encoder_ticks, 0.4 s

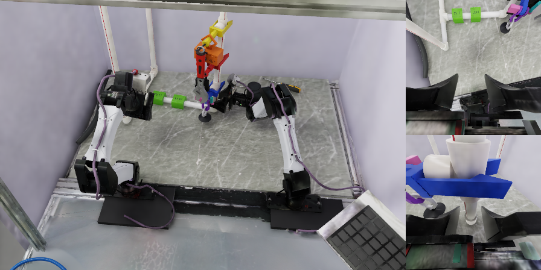R joints 20 140 78 63 -56 -1, 473 21 72, 23 97 1, 97 -23 2, 57. L joints -2 44 58 -59 7 8, 201 277 232, 70 -16 -69, -23 -97 -1, 69. Camera -740 -45 1165, 67 7 -74, 9 -100 -1
2280,3645,2930,2762,1406,2036,57,2025,2551,2711,1376,2133,2135,69

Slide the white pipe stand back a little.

2281,3657,2932,2762,1418,2031,57,2025,2551,2711,1376,2133,2135,69
